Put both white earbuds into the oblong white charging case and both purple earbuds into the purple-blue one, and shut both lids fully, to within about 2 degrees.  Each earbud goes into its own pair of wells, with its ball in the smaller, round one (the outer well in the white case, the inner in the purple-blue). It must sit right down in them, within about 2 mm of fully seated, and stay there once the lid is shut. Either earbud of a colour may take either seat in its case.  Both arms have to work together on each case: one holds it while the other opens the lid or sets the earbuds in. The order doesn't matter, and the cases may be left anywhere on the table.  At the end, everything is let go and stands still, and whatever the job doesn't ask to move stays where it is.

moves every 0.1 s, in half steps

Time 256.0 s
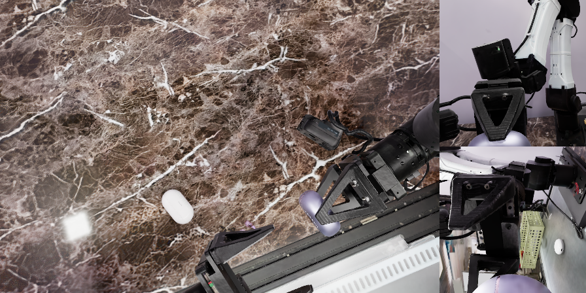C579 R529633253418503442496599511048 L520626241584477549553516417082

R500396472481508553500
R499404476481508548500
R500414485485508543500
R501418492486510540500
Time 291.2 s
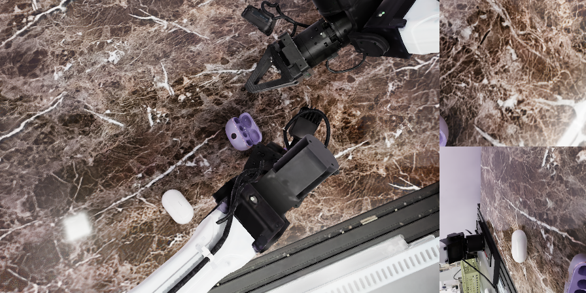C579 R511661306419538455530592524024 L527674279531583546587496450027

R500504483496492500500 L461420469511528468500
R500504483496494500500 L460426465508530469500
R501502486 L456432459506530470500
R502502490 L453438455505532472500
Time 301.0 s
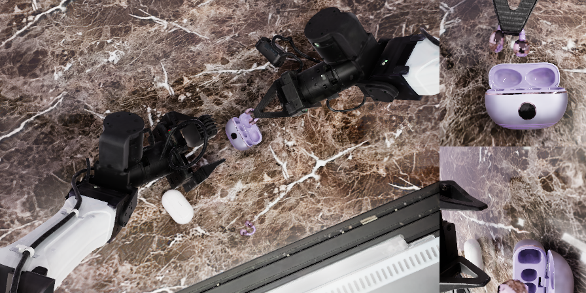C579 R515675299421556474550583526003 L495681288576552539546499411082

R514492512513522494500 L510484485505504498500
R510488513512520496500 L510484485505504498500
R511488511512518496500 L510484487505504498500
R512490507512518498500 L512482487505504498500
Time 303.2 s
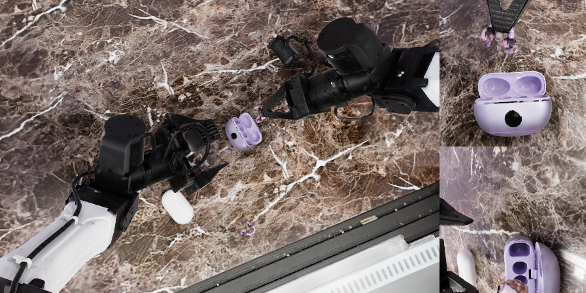C579 R518674299421559485555580525003 L496678286578550538544500410082

R497504503504502501500 L518504520507496499500
R495510502508500501500 L538518528507494499500
R494514500511500500500 L551538533502494501500
R496514500509498499500 L545542533499492502500
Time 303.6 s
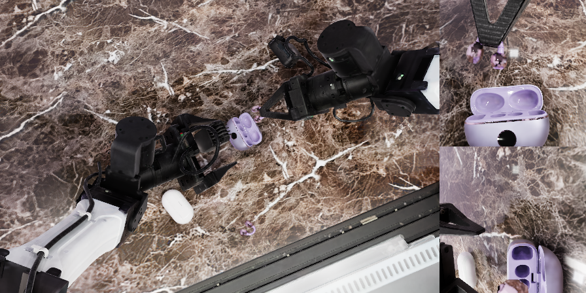C579 R517673299420559487554580527003 L502681287579548538542502409082

R495518502510498497500 L539534537497490501500
R495522502512498498500 L532522539499490502500
R495524502512496498500 L532520539499492502500
R490528503516496498500 L529524531497492501500
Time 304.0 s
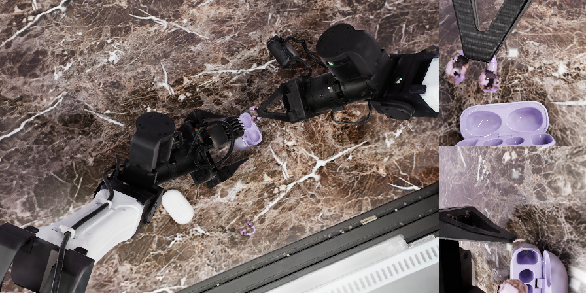C579 R516673299419558489553579531003 L506683289579548538542502409082

R489532506519498497500 L520524525497492503500
R489534506519498497500 L512520520497492503500
R488534504519498497500 L509514521497492501500
R490532504519498497500 L507512520497492501500
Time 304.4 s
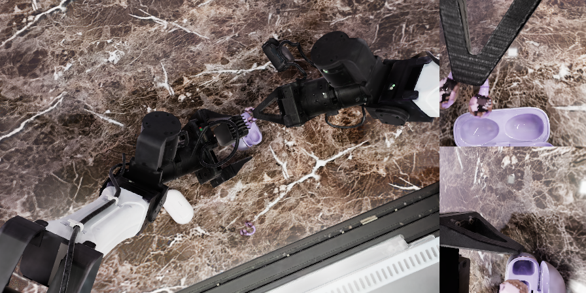C579 R514675299419559493552577537003 L508685290579548538542502409082

R490532503519496497500 L506514517497492501500
R496532500514496497500 L506514517497492501500
R498532499509496495500 L506512517497492501500
R503530499505496493500 L505512515497494501495
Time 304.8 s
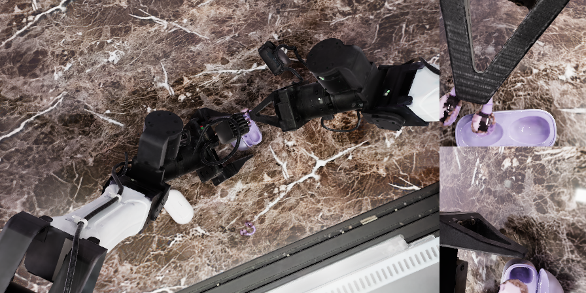C579 R513677299419559495552574542003 L508686291578549539544501410082

R503528497502496494500 L503506510499496502495
R503524497502496494500 L500502506499498502491
R503524499500498494500 L499500502500498500491
R503524497500498494500 L500500500500500500491
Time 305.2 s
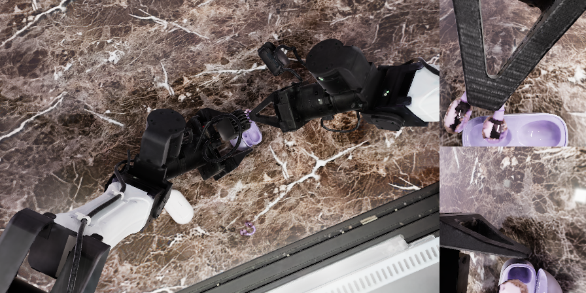C579 R513677299419559495552574543003 L508686292577549540546501411070

R503524497500498494500 L499500497500500500491
R503524499500498494500 L501500498500502500491
R503522499 L501500498500502500491
R502514501 L499500497500502500491
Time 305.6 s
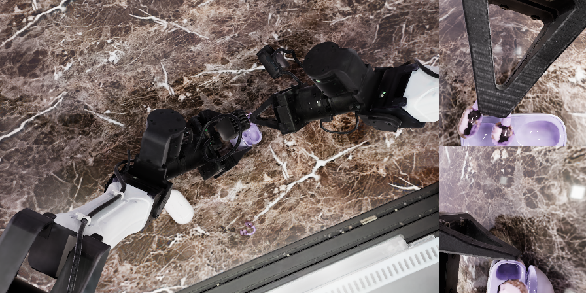C579 R513680298421561494553573543003 L508686292577549540546501411064

L499500497500502500495
L499500497500502500495
L501502498500502500495
L501500498500502500506
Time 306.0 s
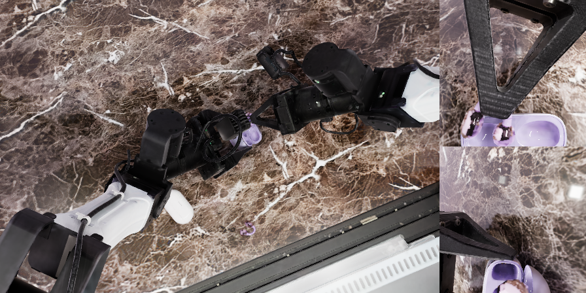C579 R513681298421561494553573543003 L508686292577549540546501411064

hold
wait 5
R499500497493500501500
R498502495487500501500
R497506490475500497500
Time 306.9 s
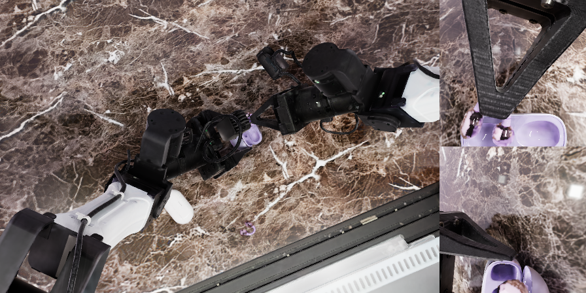C579 R514681298421562494554573543003 L509686292577549540545501411064

R496508488465500495500
R493504495467500496500
R493500501473502498500
R494498509483504500500
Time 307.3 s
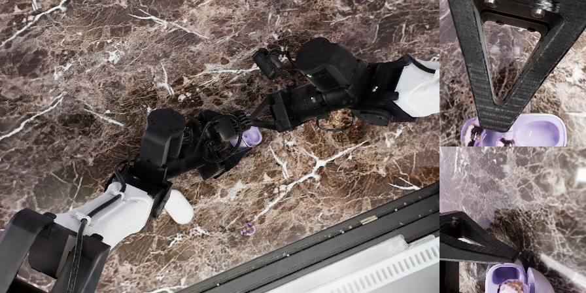C579 R512681297423562487555576535003 L509686292577549540545501411064

R494498509491504501500
R498498506493502501500
R498498506495502502500
R498498506495502502500
R499498504495502502500
R498498506495502502500
R498498506
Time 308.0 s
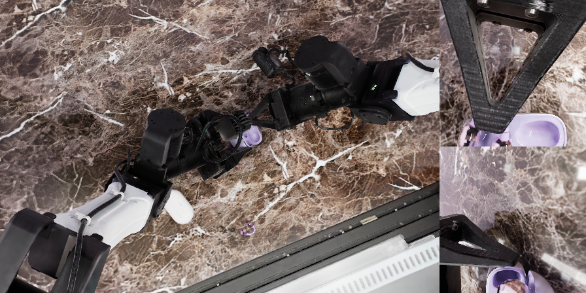C579 R512681298423562487556576533003 L509686292577549540545501411064

R499498504
R497496503
R496494500
R496494500
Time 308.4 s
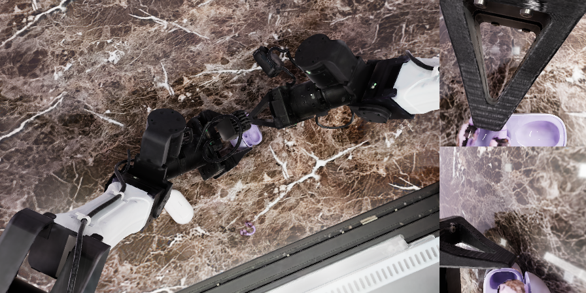C579 R512682298422562487556577531003 L509686292577549540545501411064

R496496500
R497498501
hold
hold
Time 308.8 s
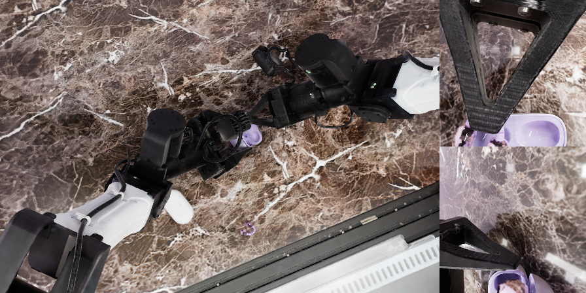C579 R512681298422561486555578531003 L509686292577549540545501411064

hold
R497498501501500503500
R493496501500502504500
R494502498499502502500
R499510493499500497500
R500512489
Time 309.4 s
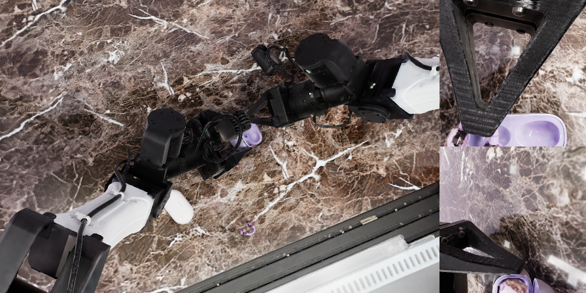C579 R511681298421560487554579530003 L509686292577549540545501411064

R497512490
R497512490
R496512488
R496512488
R498512488
R498512488
R498512488
R498512488
R498512488
R498512488
R498512488
R498512488
R498512488
R498512488
R498512488
R498512488
R503506493499498497500
R508500497
R512504498
R518506499499498493500
R518508499499498491500
R515504500500500494500
R510498502501500496500
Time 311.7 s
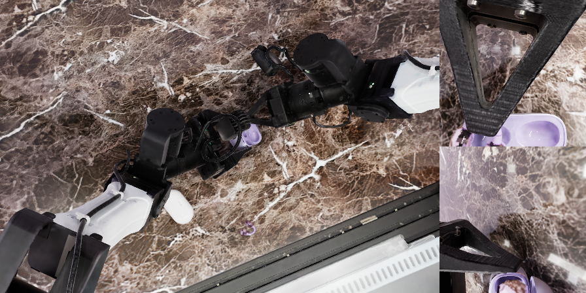C579 R511681298421560486555578530003 L508686292577549540545501411064

R509498504
R509498504
R509498504
R509498504
R509498504
R509498504
R508498501
R508498501
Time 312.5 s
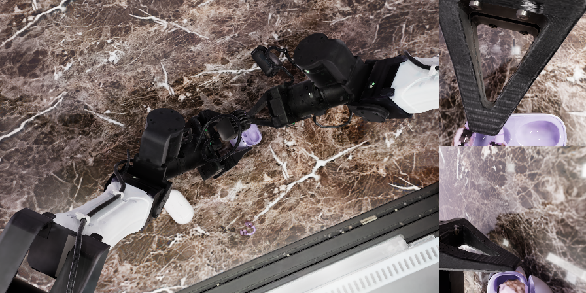C579 R511682298422561486555578530003 L508686292577549540545501411065

R506496500
R504494501
R500494500
R499492502
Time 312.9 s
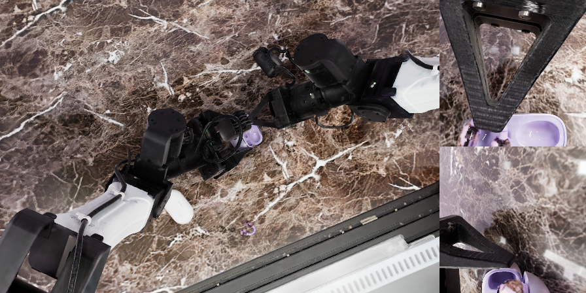C579 R512682298423562486557577530003 L509686292578549539545501411065

R497492503
R497492503
R498498499
R499504497
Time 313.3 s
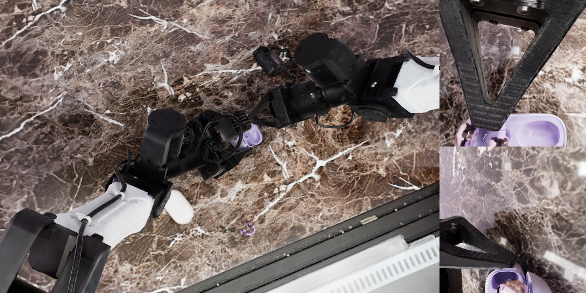C579 R512681298423562486556577530003 L509686292578549539545501411065

R499502497
R496500499
R499500497
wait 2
R499502497
R497502497
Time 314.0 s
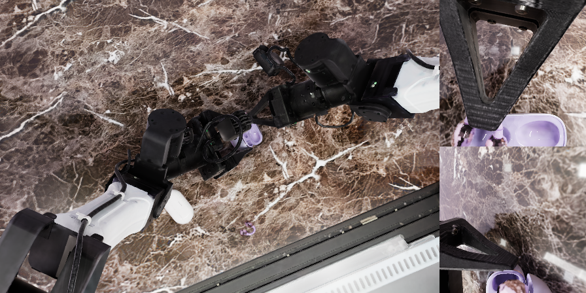C579 R512681298422562487556577531003 L509686292578549539545501411065

R493504495
R492506493
R491508490
R492512488
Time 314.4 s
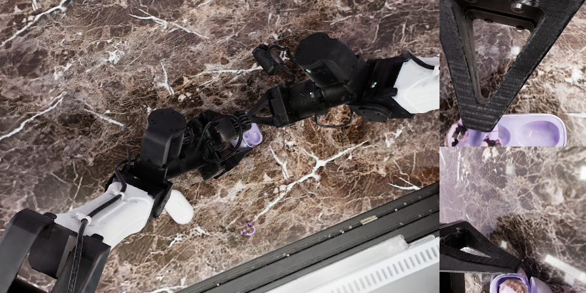C579 R511681298422561488555577531003 L509686292578549539545501411065

R493514486
R494514489
R496516490
R497516490
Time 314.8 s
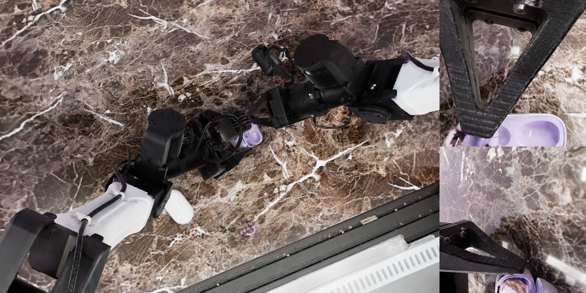C579 R511680298421560488555578531003 L509686292578549539545501411065

R497518490
R497518490
R499518491
R499516491
R499516491
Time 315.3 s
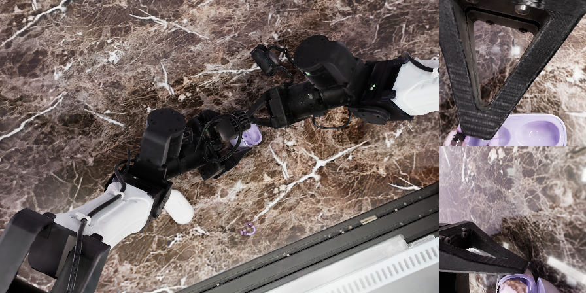C579 R510680298421560488555578531003 L509686292577549540545501411065

R501516492
R502516490
R502516490
R502516490
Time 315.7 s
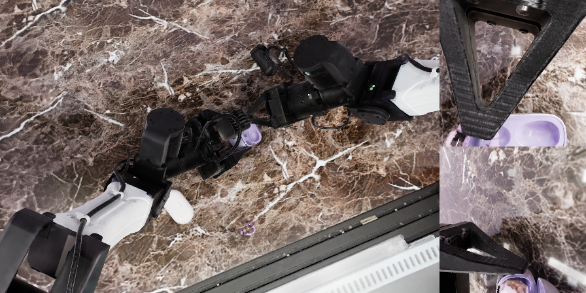C579 R510680298421560489554578531003 L508686292577549540545501411065

R502516490
R506508496499498497500
R508500501498498499500
R519500501497496497500
R528498500496494494500
R532498502494494493500
R531494504496494494500
R525486508497494497500
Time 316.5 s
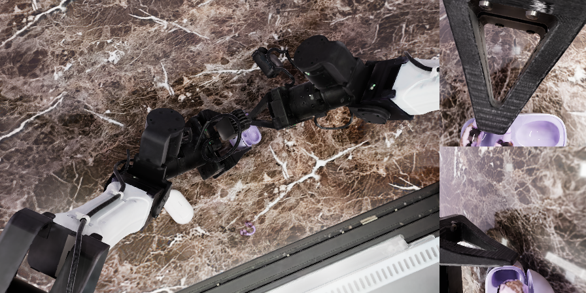C579 R512682298423562486556577530003 L508686292577549540545501411065

R516484509500496500500
R505480509503498503500
R503478510
R501480509
R500484511
R502484512
R503484510501500503500
R503484510
R503484510
R503484510
R503484510
R503484510
R502486505
R500486504
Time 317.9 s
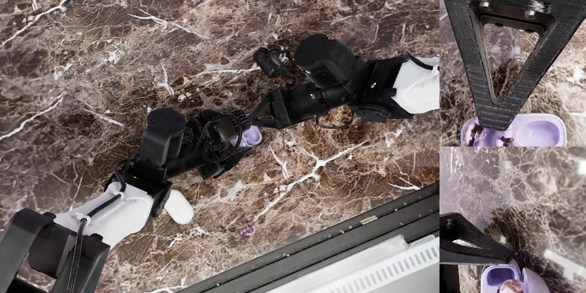C579 R512682297423562485556577530003 L508686292577549540545501411065

R500486504
R500490504
R499494502
R497498497
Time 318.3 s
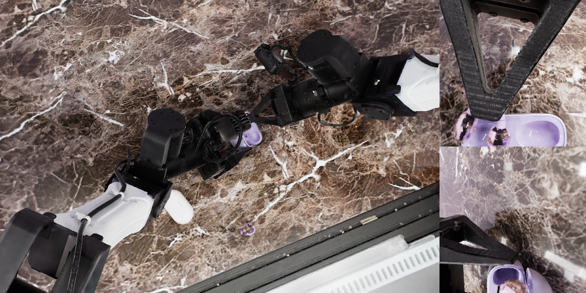C579 R513680298423562486556577531003 L509686292577549540545501411065

R497498497
R496498499
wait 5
R497500497499494504500
R497502492498490506500
R496504494499488504500
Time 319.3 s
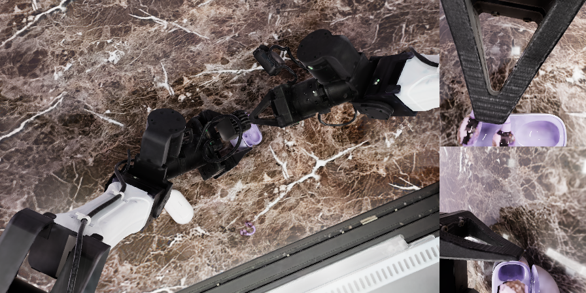C579 R513680297422560483554578532003 L509686292577549540545501411065

R495508496499488502500
R496512505502494501500
R499518508
R504528506
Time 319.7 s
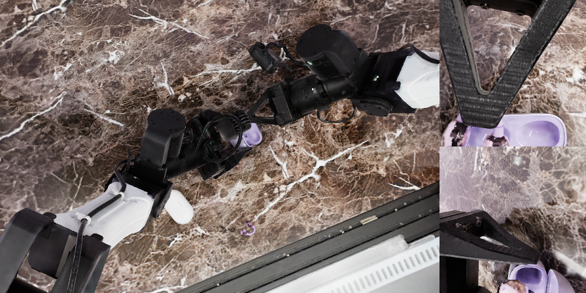C579 R511677298421558481550579535003 L509686292577549540545501411065

R505528504498500495500
R506528502498502495500
R506530500497500492500
R506528500496500494500
R506530500497500492500
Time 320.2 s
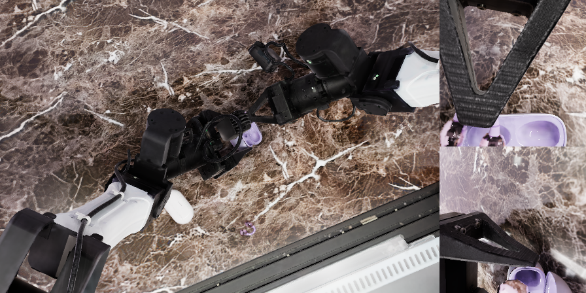C579 R511678298421559481550579535003 L509686292577549540545501411065

R506526500498502495500
R504516500
R502506501
hold
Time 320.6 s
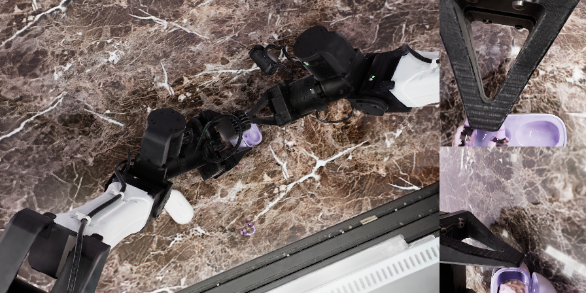C579 R512681298422560481552578534003 L509686292577549540545501411065

hold
R498502499
R496502499499500502500
R497506497
R497510497501502498500
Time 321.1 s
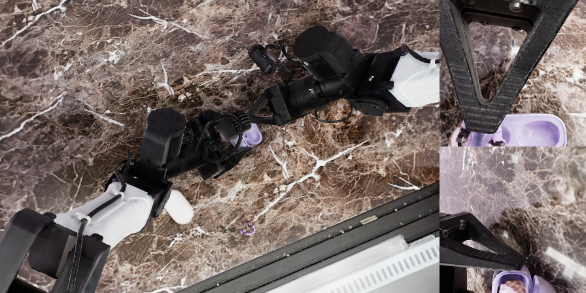C579 R511681298422559481551579534003 L509686292577549540545501411065

R494510493
R494508493
R494506493
R492506493499500497500
R492506493
R494506493
R494506493
R494506493
R494506493
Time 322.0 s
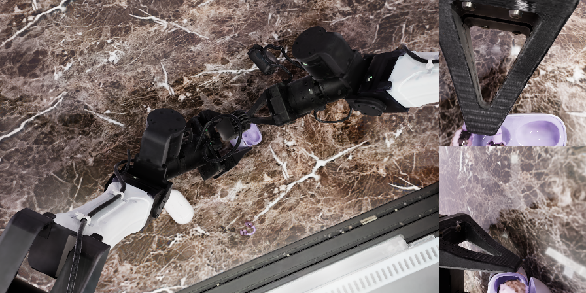C579 R511681298422559481552579534003 L508686292577549540545501411065

R494504493
R497504492
R497504490 L503500497
R499504491 L503500497
R499504491 L503500497
R499504491 L503500497
R499504491 L503500497
R499504491 L503500497
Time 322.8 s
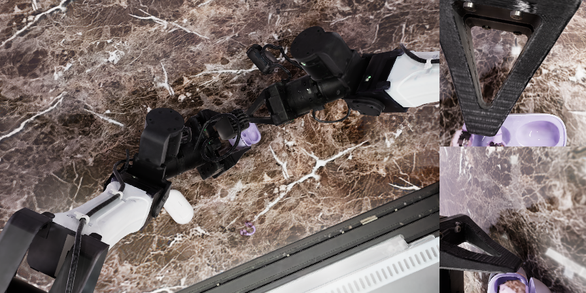C579 R511681299422560482552578533003 L508686292577549540546501411065

R504502495 L503500497
R509498499497498501500 L503500497
R520496499497496497500 L503500497
R528494500496496494500
R530494499496496494500
R531490504497496497500
R527482507
R520480510500498500500
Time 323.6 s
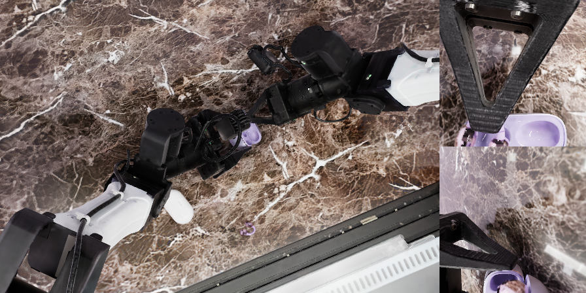C579 R512682298423561480553578533003 L508686292577549540545501411065

R512482507501500503500
R508480507
R506482507
R505484509
R506486507
R507486505501500503500
R506486507
R506486507
R506486507
R506486507
R507486505
R507486505
R507486505
R506488502
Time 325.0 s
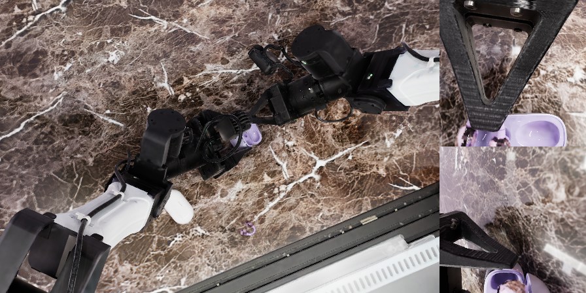C579 R512681298423561480553578533003 L509686292577549540545501411065

R504490501
R504496500
R505502498
R503504497
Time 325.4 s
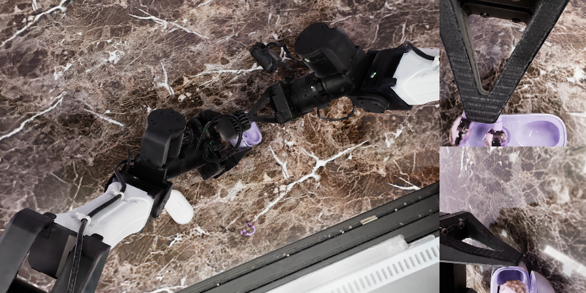C579 R512680299423560481552578534003 L509686292577549540545501411065

hold
hold
hold
R496498499497500503500
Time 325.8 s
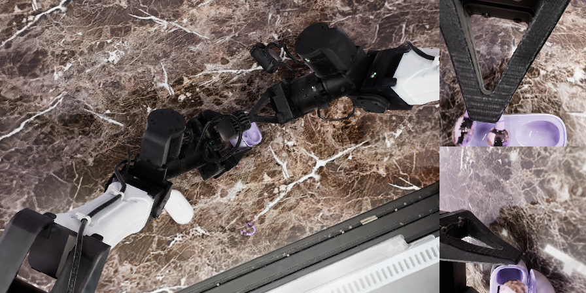C579 R512680299423560480552578534003 L509686292577549540545501411065

R494498500493502506500
R494500500490502504500
R494504500488504502500
R495508502491504501500
